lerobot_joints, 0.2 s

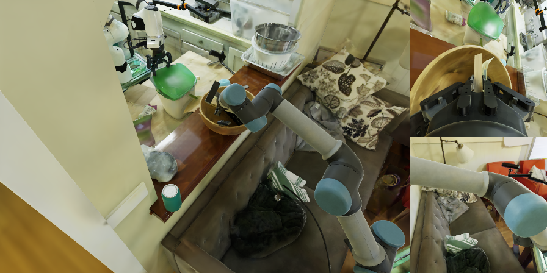R joints -150 -49 30 -103 -115 -22, 727 450 897, 63 -13 -77, 51 -68 53, 19. Camera -43 844 1726, 58 -24 -78, -38 -92 0
{"j1.pos": -150.2, "j2.pos": -48.9, "j3.pos": 30.3, "j4.pos": -103.5, "j5.pos": -114.9, "j6.pos": -21.5, "grip.pos": 22}

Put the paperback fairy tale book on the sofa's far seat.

{"j1.pos": -150.3, "j2.pos": -48.9, "j3.pos": 29.8, "j4.pos": -103.3, "j5.pos": -114.8, "j6.pos": -21.1, "grip.pos": 0}
